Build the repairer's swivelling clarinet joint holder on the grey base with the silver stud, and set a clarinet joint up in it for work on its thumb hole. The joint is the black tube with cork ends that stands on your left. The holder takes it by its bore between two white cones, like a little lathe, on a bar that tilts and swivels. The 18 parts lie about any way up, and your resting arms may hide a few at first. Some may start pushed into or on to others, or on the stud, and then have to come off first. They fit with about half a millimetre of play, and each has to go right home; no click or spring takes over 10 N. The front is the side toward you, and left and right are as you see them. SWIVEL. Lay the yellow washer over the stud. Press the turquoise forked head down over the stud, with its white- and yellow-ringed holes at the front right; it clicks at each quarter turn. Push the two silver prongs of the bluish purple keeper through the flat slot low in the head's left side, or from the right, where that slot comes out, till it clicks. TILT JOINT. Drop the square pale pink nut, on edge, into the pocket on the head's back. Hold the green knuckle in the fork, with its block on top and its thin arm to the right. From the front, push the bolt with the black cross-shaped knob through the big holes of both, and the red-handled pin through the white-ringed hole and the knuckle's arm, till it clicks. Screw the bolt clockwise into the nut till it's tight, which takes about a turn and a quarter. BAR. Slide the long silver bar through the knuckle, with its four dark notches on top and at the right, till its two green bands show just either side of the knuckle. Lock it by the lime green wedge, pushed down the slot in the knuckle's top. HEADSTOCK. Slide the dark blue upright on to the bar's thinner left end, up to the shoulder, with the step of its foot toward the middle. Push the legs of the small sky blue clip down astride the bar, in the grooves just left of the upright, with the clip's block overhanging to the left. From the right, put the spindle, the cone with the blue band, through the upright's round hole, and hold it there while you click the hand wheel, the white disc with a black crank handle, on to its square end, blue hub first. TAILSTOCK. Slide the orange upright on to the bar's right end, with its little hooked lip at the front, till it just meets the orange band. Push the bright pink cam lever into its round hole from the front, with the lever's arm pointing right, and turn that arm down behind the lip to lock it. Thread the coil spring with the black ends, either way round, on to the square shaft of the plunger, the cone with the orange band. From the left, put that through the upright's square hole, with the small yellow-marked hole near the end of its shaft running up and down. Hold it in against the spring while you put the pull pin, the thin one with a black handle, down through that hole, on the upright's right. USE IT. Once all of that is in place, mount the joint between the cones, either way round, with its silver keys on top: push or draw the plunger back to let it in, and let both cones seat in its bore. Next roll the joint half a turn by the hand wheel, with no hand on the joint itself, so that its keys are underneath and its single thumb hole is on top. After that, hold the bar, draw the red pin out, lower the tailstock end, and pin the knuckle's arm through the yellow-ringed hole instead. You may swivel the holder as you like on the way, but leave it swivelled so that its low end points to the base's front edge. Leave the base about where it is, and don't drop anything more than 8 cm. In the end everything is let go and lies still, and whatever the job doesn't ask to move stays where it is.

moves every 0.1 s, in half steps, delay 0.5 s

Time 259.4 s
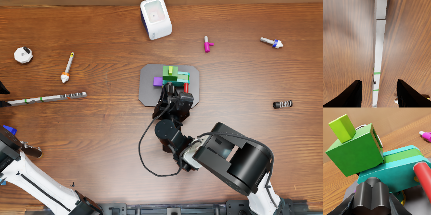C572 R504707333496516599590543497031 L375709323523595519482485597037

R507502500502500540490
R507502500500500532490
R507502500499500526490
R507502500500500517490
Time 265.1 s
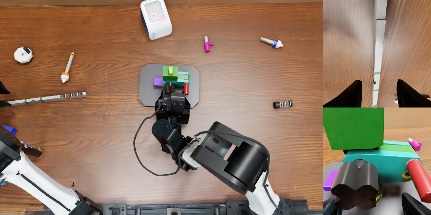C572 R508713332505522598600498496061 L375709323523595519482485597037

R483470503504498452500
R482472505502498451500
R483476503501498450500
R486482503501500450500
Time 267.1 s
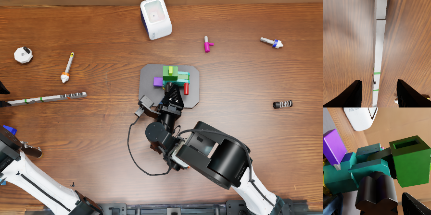C572 R508708333521505598523403500061 L375709323523595519482485597037

R489492502
R494496501
hold
hold
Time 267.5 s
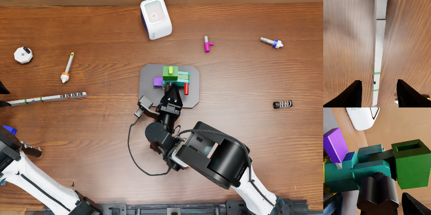C572 R508708333521505598519402501061 L375709323523595519482485597037

hold
R500502500500500500460
R500502500500500500460
R500502500500500500479
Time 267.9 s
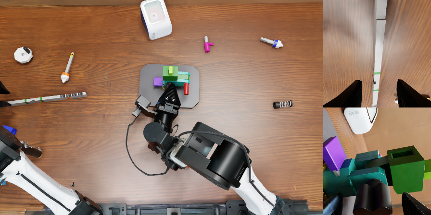C572 R506707333520504598520402500061 L375709323523595519482485597037

R499502502500498500489
R500502500500498500489
R500502500498498499490
R500502500
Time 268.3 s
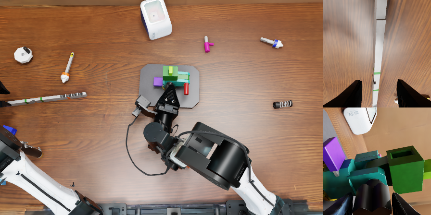C572 R506707333520504598521402500036 L375709323523595519482485597037

hold
hold
hold
R501500498500500514490
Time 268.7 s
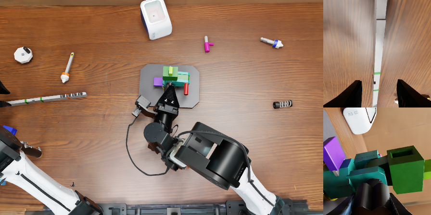C572 R506707333520504598521402499031 L375709323523595519482485597037

R502500497500500532490
R503500499503500546490
R506500502503500556490
R506502502504500558490
R504500501504498561490
R501502498504498561490
R503500499503496560490
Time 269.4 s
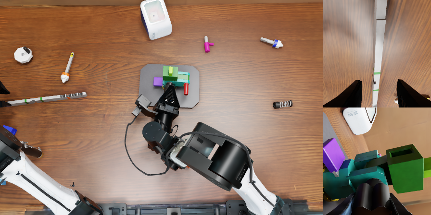C572 R506707333521505598527404500031 L375709323523595519482485597037

R503500499501496562490
R503500499503496563490
R503500499502498554490
R503500499501498544490
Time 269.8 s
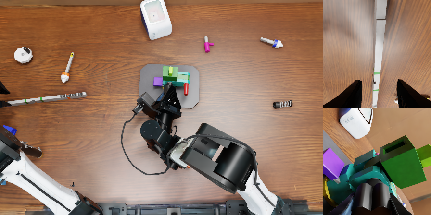C572 R506707333520509598551414498031 L375709323523595519482485597037

R504500498501498537490
R504500498501498534490
R506500499502498533490
R506500499500498532490
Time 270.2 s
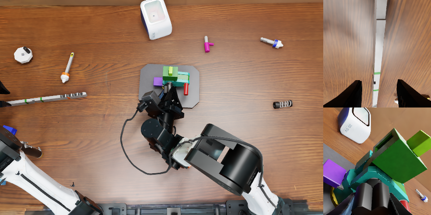C572 R505707333516513598575434497031 L375709323523595519482485597037

R506500499500498532490
R506500499500498532490
R506500499500498532490
R506500499499498530490
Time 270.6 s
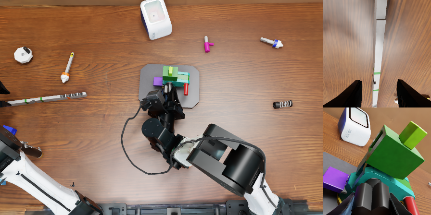C572 R505707333514514598584445496031 L375709323523595519482485597037

R506500499499498530490
R506500499501498530490
R506500499501498530490
R506500499500498529490
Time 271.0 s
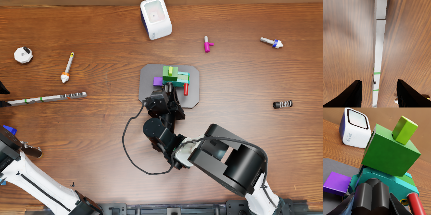C572 R505707333512515598591458495031 L375709323523595519482485597037

R506500499500498529490
R506500499500498532490
R507500497500498532490
R507500497500498532490
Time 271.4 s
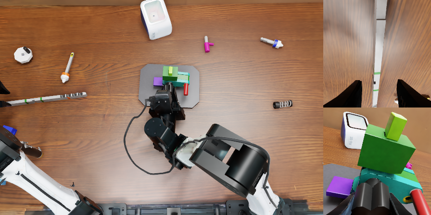C572 R505707333510516598596471495031 L375709323523595519482485597037

R507500497500498529490
R507500497500498529490
R508500498500498529490
R508500498499498530490
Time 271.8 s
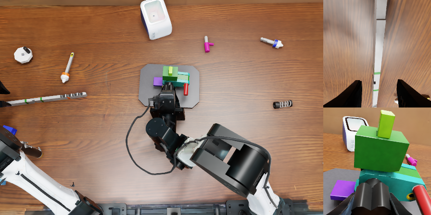C572 R505707333507517598599485495031 L375709323523595519482485597037

R508500498499498530490
R508500498501498530490
R507500497501498530490
R506502499500498529490
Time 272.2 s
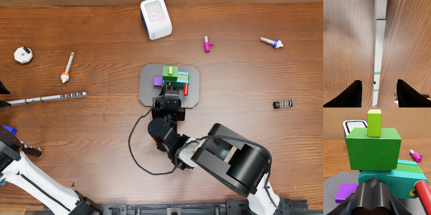C572 R505707333505517598600499495031 L375709323523595519482485597037

R506502499500500529490
R506502499500500529490
R508502498500500529490
R508502498501500530490
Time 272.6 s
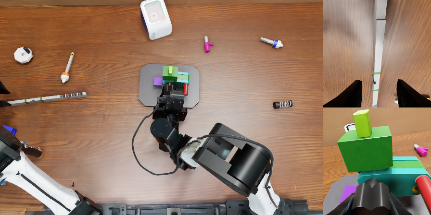C572 R505707333501517599599513496031 L375709323523595519482485597037

R508502498501500530490
R506502499500500529490
R506502499501500527490
R506502499500500529490
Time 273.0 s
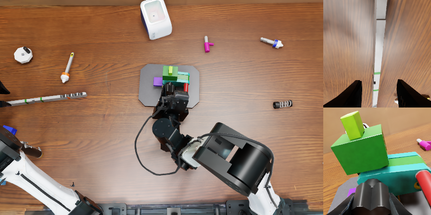C572 R504707333499517599596527496031 L375709323523595519482485597037

R506504499500500529490
R506504499501500530490
R507504497501500530490
R507504497501500527490
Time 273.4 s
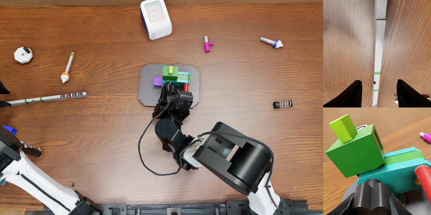C572 R504707333496516599592540497031 L375709323523595519482485597037

R507504497501500527490
R507504497501500527490
R506504499500500529490
R507504497500500529490
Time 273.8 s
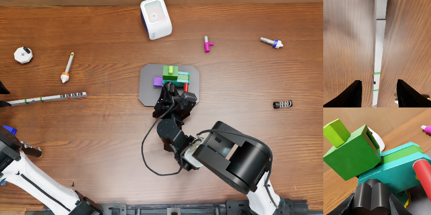C572 R504707333494515599585553497031 L375709323523595519482485597037

R507504497500500529490
R507504497501500527490
R507504497501500527490
R507504497501500527490
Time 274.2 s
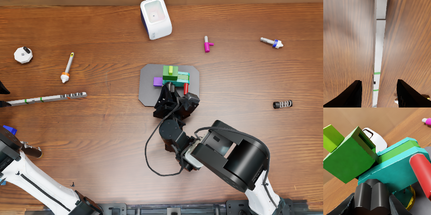C572 R504707333492514599577564497031 L375709323523595519482485597037

R507504497500500524490
R507504497500500524490
R509504497499500516490
R509506497499500509490
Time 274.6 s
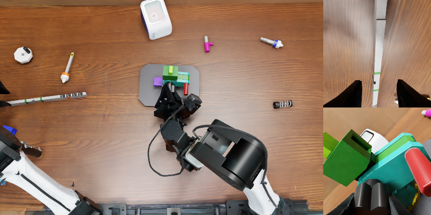C572 R504706334490512599567574498031 L375709323523595519482485597037

R509504497
R509504497
R509504497
R509506497
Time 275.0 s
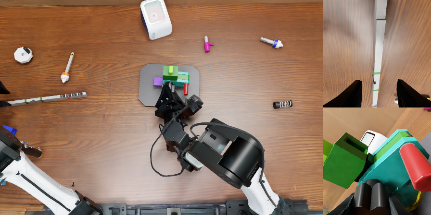C572 R504706334489510599557582498031 L375709323523595519482485597037

R507506497
R505506496
R504506498
R506506499
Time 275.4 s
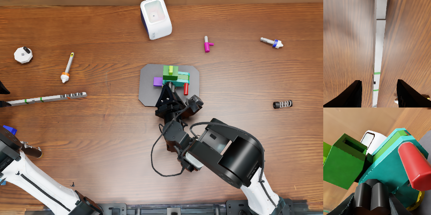C572 R504706334489510599555584498031 L375709323523595519482485597037

R506506499
R506506499
R506504499
R503504499500502500532
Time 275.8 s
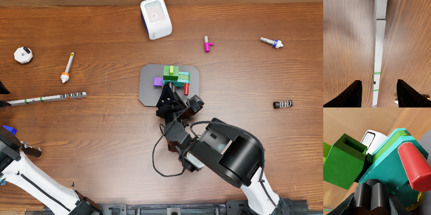C572 R505706334488510599554584499031 L375709323523595519482485597037

R498502499500500500532
R499498502502502501519
R502492504
R502492504
R499492504
R498492503
R497490505
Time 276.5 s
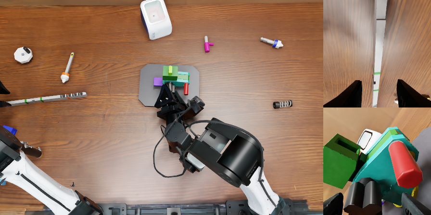C572 R505708333488511599555584497061 L375709323523595519482485597037

R496490502502502487500
R493490500501500470500
R493490503501500457500
R492478504504500452500
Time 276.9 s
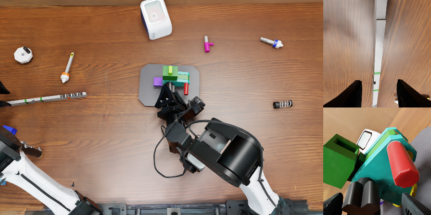C572 R506708333488511599555584497061 L375709323523595519482485597037

R492476504503500449500
R491476503503500446500
R492474504504500445500
R491470506506500446500
